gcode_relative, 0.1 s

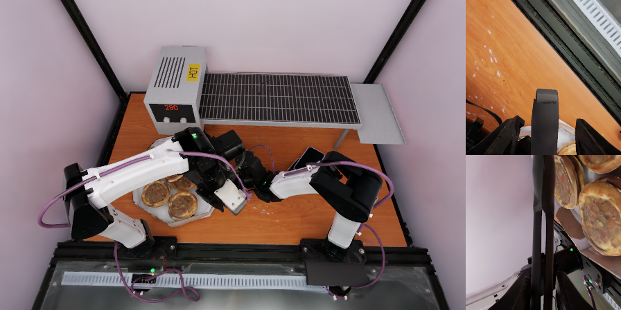R 165 119 131, -8 96 -28, -28 -29 -91, 17. L 95 35 195, -25 -28 -93, -75 66 0, 43. Camera -147 1 851, 52 2 -85, 2 -100 -2

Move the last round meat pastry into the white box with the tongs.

T1 G91 G1 X0.0 Y0.0 Z0.0 A0.0 B0.0 C0.0 S11.3
T2 G91 G1 X0.0 Y0.0 Z0.0 A0.0 B0.0 C0.0 S37.1
